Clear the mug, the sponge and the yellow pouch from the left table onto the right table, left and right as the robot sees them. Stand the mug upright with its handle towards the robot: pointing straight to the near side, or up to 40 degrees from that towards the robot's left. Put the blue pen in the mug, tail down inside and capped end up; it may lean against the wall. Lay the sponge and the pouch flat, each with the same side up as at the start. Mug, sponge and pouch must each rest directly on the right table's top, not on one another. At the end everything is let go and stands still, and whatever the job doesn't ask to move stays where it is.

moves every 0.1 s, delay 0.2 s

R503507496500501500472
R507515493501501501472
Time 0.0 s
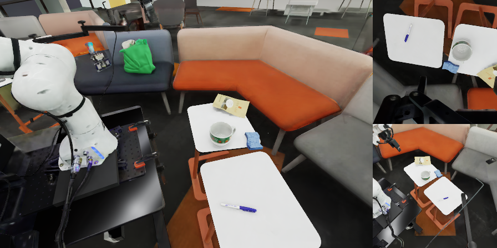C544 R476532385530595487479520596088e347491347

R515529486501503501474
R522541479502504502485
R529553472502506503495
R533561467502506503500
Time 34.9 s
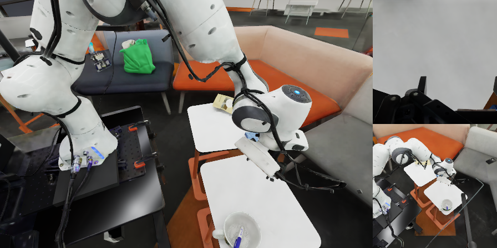C544 R557648338497600501452497588088e471508357

R516509535498545498500
R518511536498545498500
R520513537498544498500
R522514537498544498500
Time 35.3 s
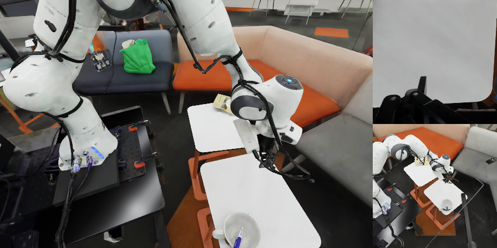C544 R560648350498600501496499600088e471508365

R524515537498544499500
R524516537499544499500
R524516537499543500500
R522517538499543500500
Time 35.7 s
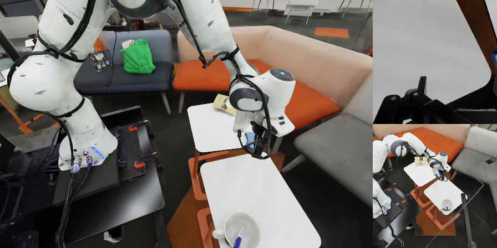C544 R563650362500600501541499591088e471511374

R521517539499543501500
R521517540499543501500
R521517541500542501500
R521517541500542501500
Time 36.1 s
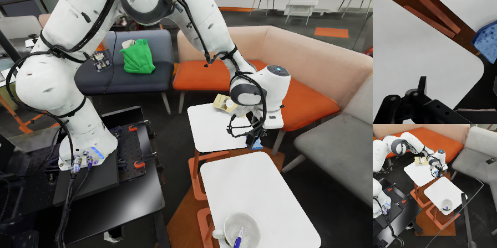C544 R567653373501600500576499564088e472517383

R521517541500542501500
R521517541500541501500
R520517542499541501500
R520517542499539501500
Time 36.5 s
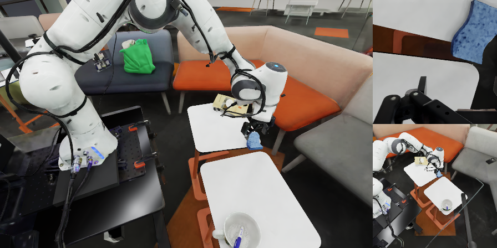C544 R571656384501600500597499525088e472524390

R519517541500537501500
R517515535500530501500e503537512
R514514529500524501500
R511510520500514501500
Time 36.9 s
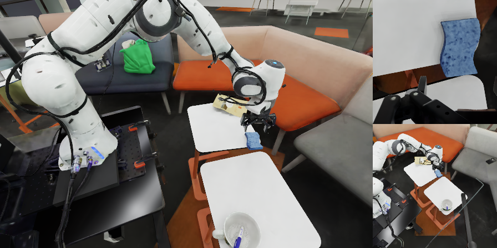C544 R574659395501600500599499484088e472531395

R508508513500507501500
R506506510500503501500
R504505509
R503504509
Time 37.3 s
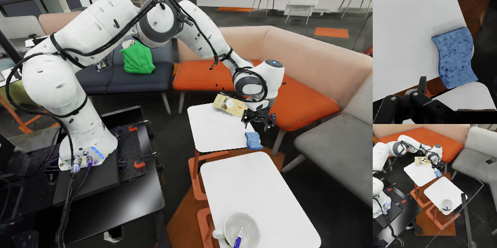C544 R577661398501600499595499469088e473535397

R503504510
R503504509
R503503507
R503502504
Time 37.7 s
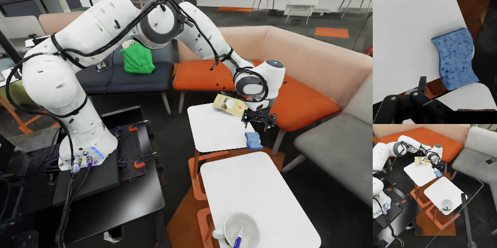C544 R577662399500600500595500467088e473537397

R502500501
hold
R500498498
R499498499
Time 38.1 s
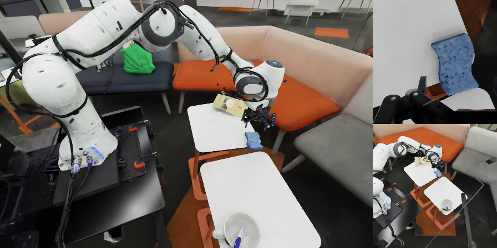C544 R578663401500600499595500468088e473539398

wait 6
R499508498
R499517497501499501500
R500533495501498501500
R502546494501497500500
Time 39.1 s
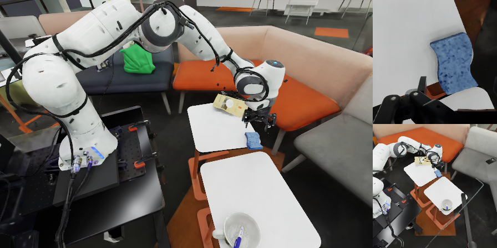C544 R578663400500600499595500468088e473540397

R505550496500496499500
R508548499500496498500
R511539501500497497500
R512531504501497496500
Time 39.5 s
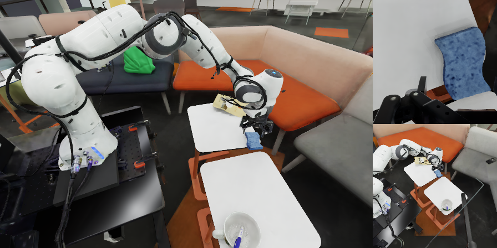C544 R575673398497600499595503468088e475545396

R513523504501498496500
R513518504501498496500
R512513503501498496500
R511510503501499496500
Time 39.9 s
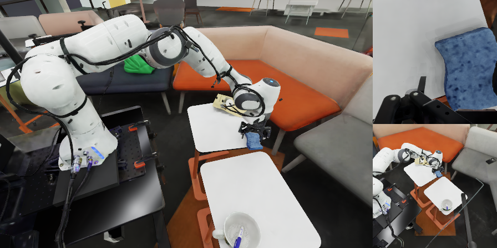C544 R575681398496600499595503469088e476553394

R509508503501499496500
R509506503501499497500
R508506503501499497500
R508506503500499497500
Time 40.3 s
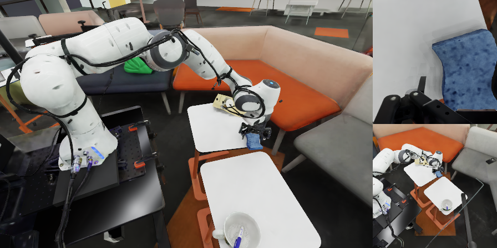C544 R576682398497600499595503470088e476555393

R507506502500499497500
R505505501
R502503500
hold
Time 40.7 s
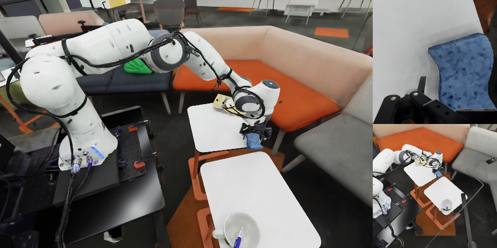C544 R578683399499600500595501470088e476556393

hold
hold
hold
hold
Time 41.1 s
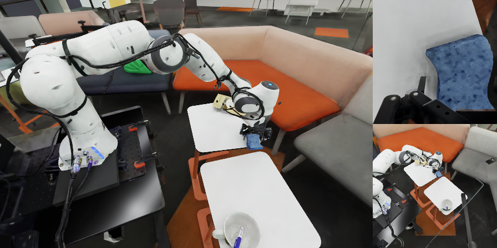C544 R578684399500600500596500470088e476557393

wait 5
R499499500500500500460
R499498500500500500460
R499498500500500500460
R499498500500500500460
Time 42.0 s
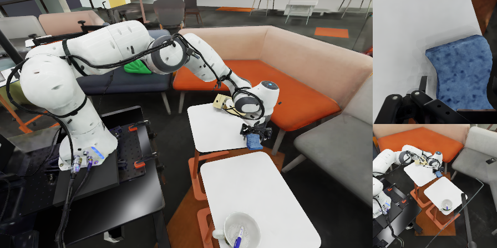C544 R578684399500600500596500470080e476557393

R499498500500500500460
R498498499500500501460
R498498499500500501460
R498498500500500501460
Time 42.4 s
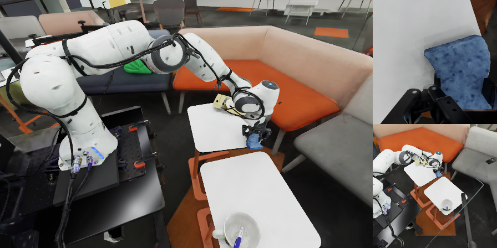C544 R578684399500600500595500470055e476557393

R498493500500500501460
R498488500
R496477499
R493467497
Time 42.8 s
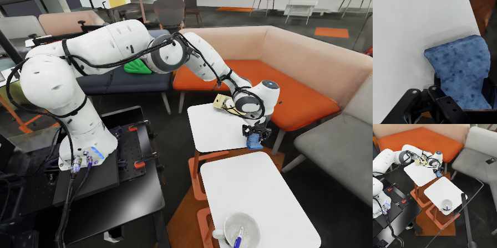C544 R578683398500600500595500470055e476556393

R485463491500498501490
R478462485
R468471476499497500490
R461480470499497500490
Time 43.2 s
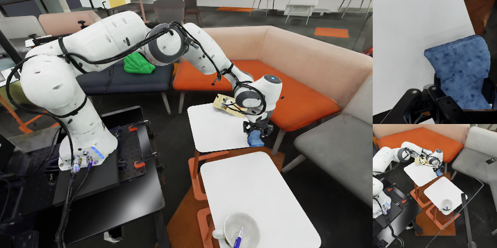C544 R578675398500600501596500471055e475548394

R454488464499496500490e490448500
R451493462499496500490e491452495
R448494459500496500490
R447493458501495500490
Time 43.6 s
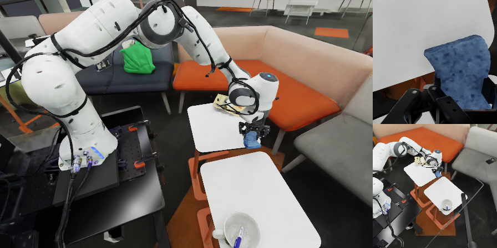C544 R568670390500600500597500475055e473535396

R446492455501495500490
R446490454502496499490
R445490452502496499490
R444490450502496499490
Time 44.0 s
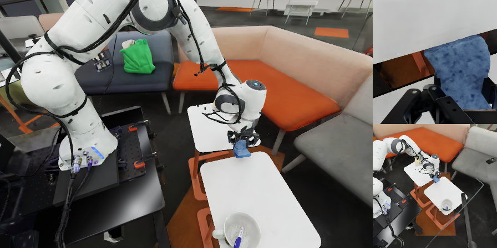C544 R552671377499600498598501480055e471524393

R443492449501495499490
R444494447501495498490
R454506455501496498490
R464517463501498498490
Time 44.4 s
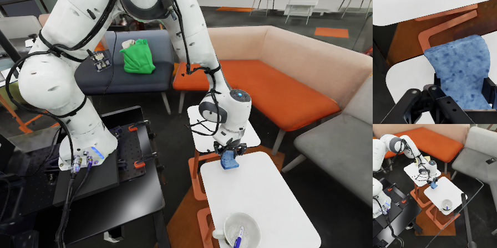C544 R534671363498600499599502487055e470515386

R481523475
R494527483
R504526488
R508526490
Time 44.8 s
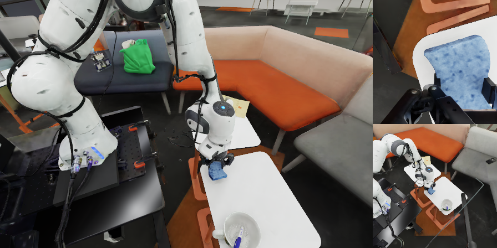C544 R521675354498600500600502491055e471512376

R512524491499502498490
R514521490499502498490
R515517489499502498490
R514513488499502497490
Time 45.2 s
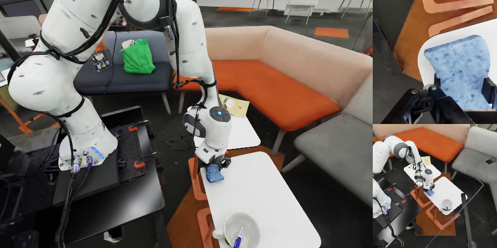C544 R519679355498600501600502492055e473515374

R514511488499503497490
R513509489499503498490
R513509489499503498490
R513509489499503498490
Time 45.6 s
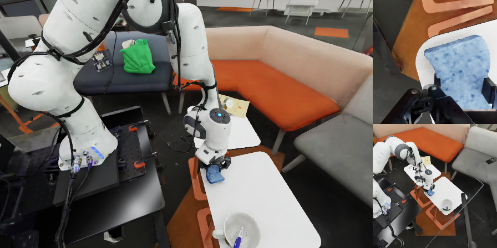C544 R519681355498600501600502492055e474517374

R511508489
R507507491
R504504494
R502501498
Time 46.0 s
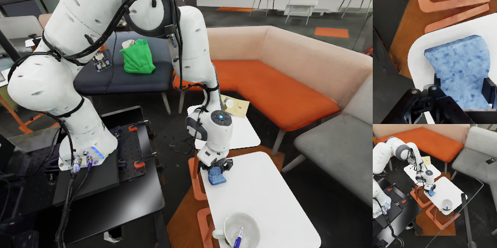C544 R521682353500600500599501490055e475519373

hold
R499498501
R499498501
R498498501
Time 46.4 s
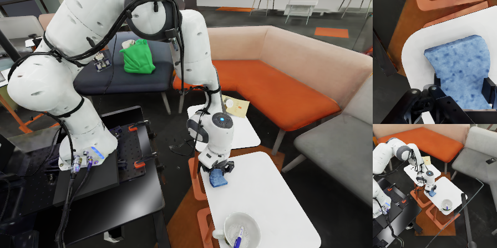C544 R523684352500600500599500489055e476520373

R498498501
R498498501
R498498501
R498498500
R498498500
R498498500
R498498500
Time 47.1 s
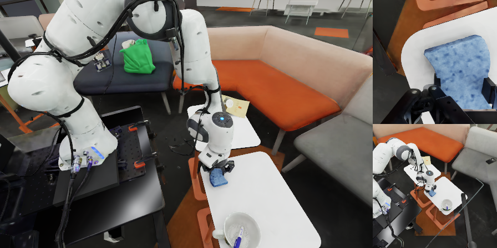C544 R523683352500600500599500490055e476520373

R498498500
R498498500
R499498500
R500498501
R500498501
hold
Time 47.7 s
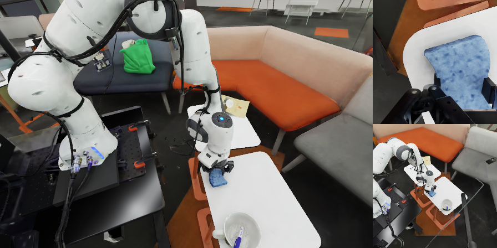C544 R522683352500600500599500490055e476520373

hold
hold
hold
hold
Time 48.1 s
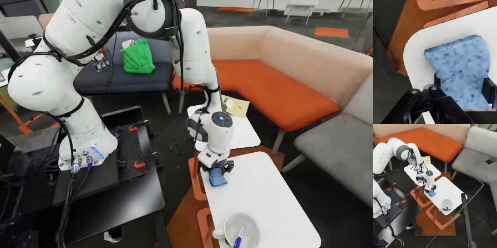C544 R522683352500600500599500490055e476520373

hold
R500500500500500500526
R500500500500500500526
R500500500500500500526
R500500500500500500519
R500499500500500500510
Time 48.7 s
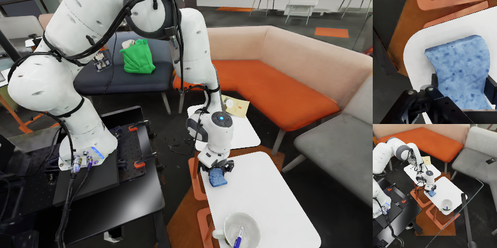C544 R522683352500600500599500490065e476520373

hold
R500493500
R500486500
R500471502
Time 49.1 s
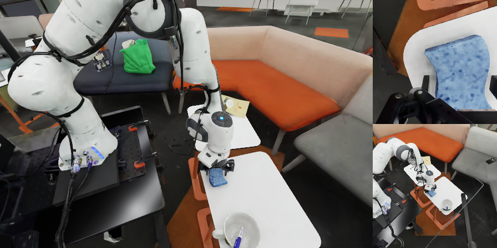C544 R522683352500600500599500490080e475519374

R500458503
R501455518507497500500
R502456532513494499500
R503466544519491498500
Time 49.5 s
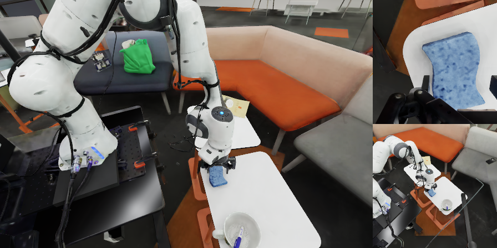C544 R524676352502600499600498490080e473514374

R504476548522488497500
R507483552525487496500
R510486554526487496500
R513488559528486495500
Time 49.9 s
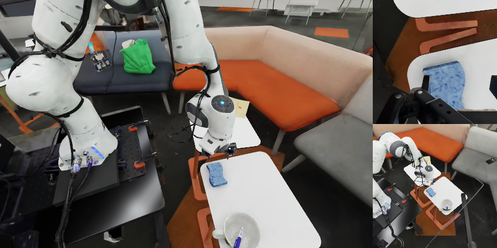C544 R525666365504599515600496499080e469505369

R517488565529485494500
R521489569530485493500
R523492571531485492500
R524499571528485489500
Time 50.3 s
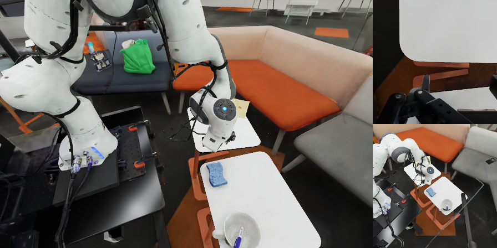C544 R527662383504591541599490512080e468504357

R524504571526485486500
R523509564518486482500
R523511559512488478500
R523512552508489476500
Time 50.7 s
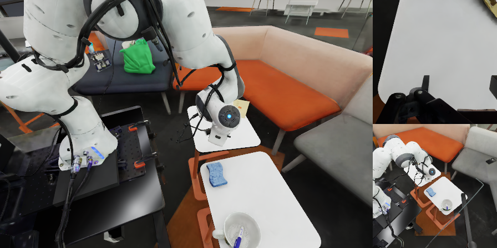C544 R531658404504578563594475525080e470508351

R522512547505491476500
R522513542503492476500
R522514538503493477500
R522515536503494478500
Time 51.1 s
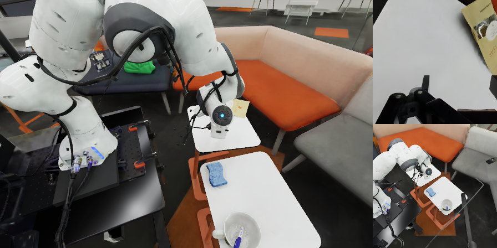C544 R534659421512571570581452534080e474516348

R522516534503494479500
R522517533502495479500
R522517533502495479500e512551493
R522518535502495479500e512549499
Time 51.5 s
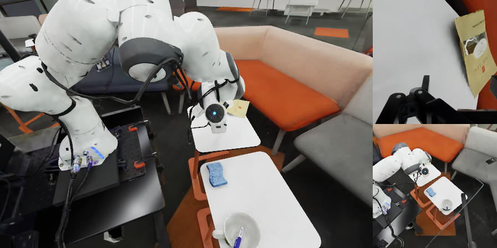C544 R536660433520566573564435541080e477525347

R522518537502494478500
R523519539502494477500
R523519543502493476500
R521517539502494479500
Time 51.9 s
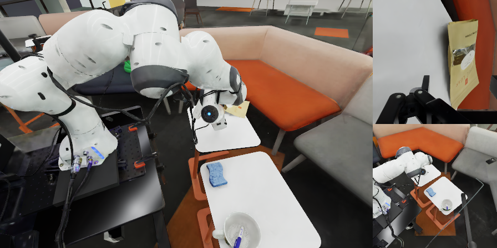C544 R539661444527559576544422544080e480534347

R519517532501496482500
R517516518500499488500
R515514507500501493500
R514511500500502496500
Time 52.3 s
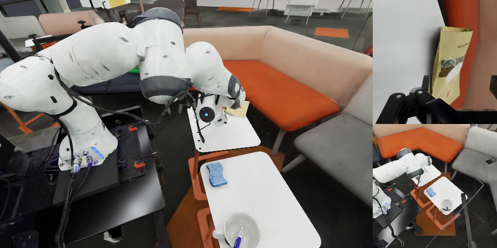C544 R542663456532552579524415546080e482541352

R512510497501502498500
R511509496501502498500
R509510497e501507505
R507509498e501506505
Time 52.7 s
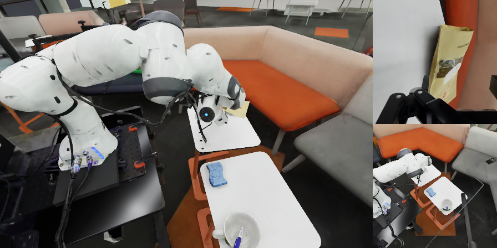C544 R543664457533551579520414547080e482543354

R504507500
R502504502
R501501502
hold
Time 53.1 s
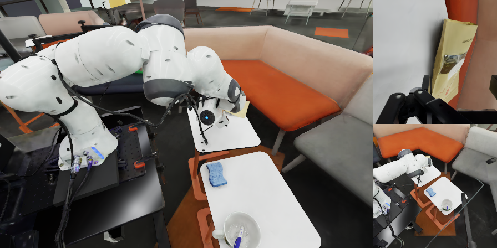C544 R545666456535550579520413546080e482544354

hold
R499498499
R499499498
R499499498
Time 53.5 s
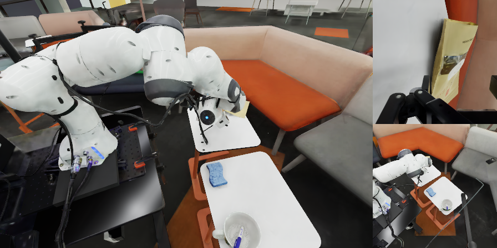C544 R545667457535550579520413546080e482545355

R499498499
R499498499
R499498499
R499498499
R503501501500501500500
R508504502
R514509504500502500500
R519514507500503500500
R520518512500503501500
R521520515500504502500
R519520517500503502500
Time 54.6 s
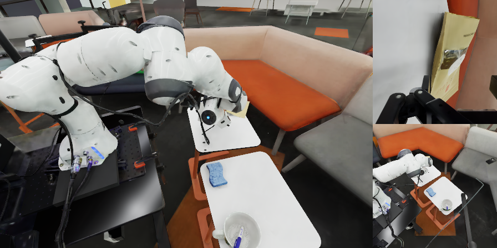C544 R549667457537550579519413546080e482546357

R517519517500502502500
R515517516
R513516514e498516524
R511515512499501503500e498513523
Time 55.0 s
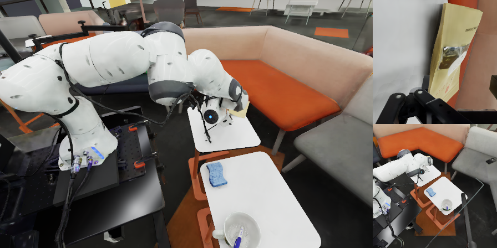C544 R554670461538549578520413545080e483550362

R509513511
R507511511
R506510510
R506511507
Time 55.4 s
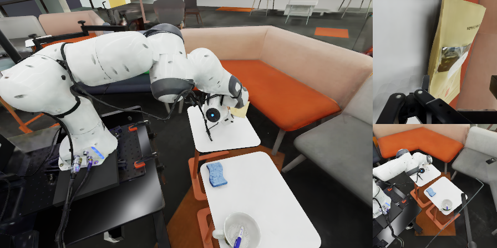C544 R556671465538549578521413545080e482552367

R505512506
R504512504
R502512502e498508510
R501512501
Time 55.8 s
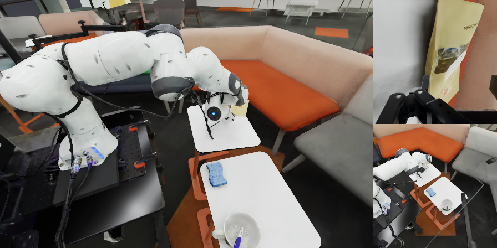C544 R558671468539549578520413544080e482553370

R500511501
R500509501
R501507501
R501507500
